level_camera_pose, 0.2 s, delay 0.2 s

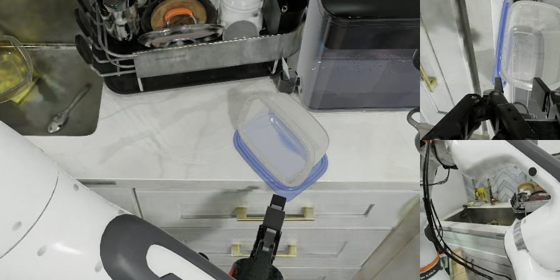R 102 739 299, 30 28 91, 11 -96 26, 41. Camera 782, 0 87 50, 100 0 0
R525685325530528591511404526041

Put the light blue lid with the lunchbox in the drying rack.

R527688323524528593507404527040
